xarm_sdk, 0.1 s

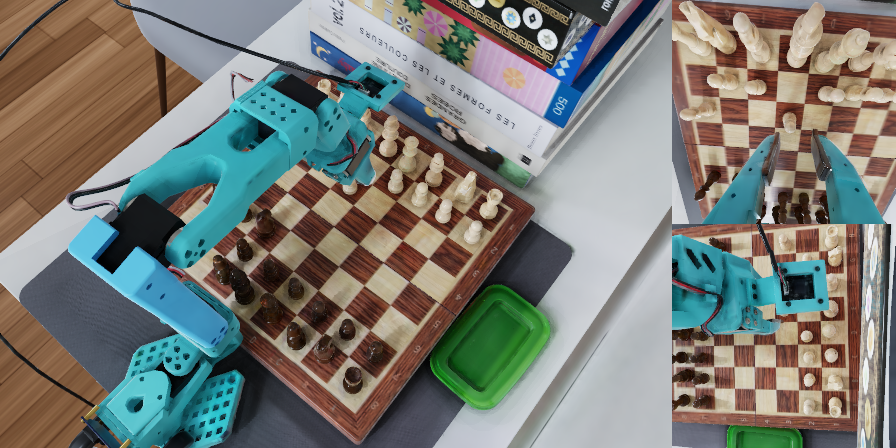R 226 11 74, 33 3 -94, 11 -99 0, 21. Camera -4 -174 548, 33 30 -89, 66 -75 -1
arm.set_servo_cartesian([226.0, 11.0, 73.8, 179.7, -19.5, 6.6])
arm.set_gripper_position(162)

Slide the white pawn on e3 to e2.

arm.set_servo_cartesian([225.6, 11.3, 71.3, 179.7, -19.6, 6.8])
arm.set_gripper_position(164)
